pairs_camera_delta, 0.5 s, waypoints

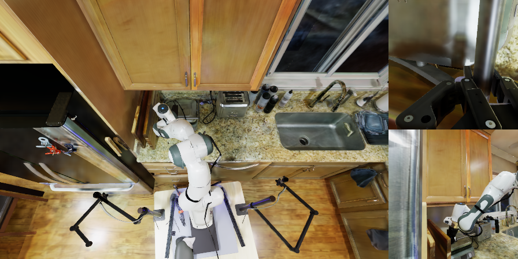R -238 -89 1469, -12 13 98, -1 99 -13, 20. Camera 1436, 0 -47 -89

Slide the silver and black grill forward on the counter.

position x=+30 y=+17 z=-34 rotation rx=+0.0 ry=-2.6 rz=-4.8 grip=-20
